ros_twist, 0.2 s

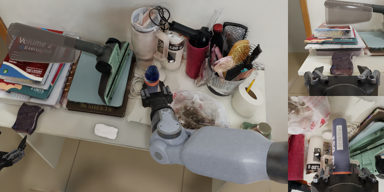R 632 -10 158, 84 29 -45, -33 95 0, 43. L 415 420 54, 94 3 -34, 3 -100 0, 89. Camera 131 -71 965, 48 8 -87, 17 -99 0

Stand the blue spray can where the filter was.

right_twist: {linear: {x: -0.044, y: 0.015, z: 0.007}, angular: {x: -0.01, y: -0.01, z: 0.00}}
right_gripper: {position: 0.000}
left_twist: {linear: {x: 0.000, y: 0.000, z: 0.000}, angular: {x: 0.00, y: 0.00, z: 0.00}}
left_gripper: {position: 0.089}
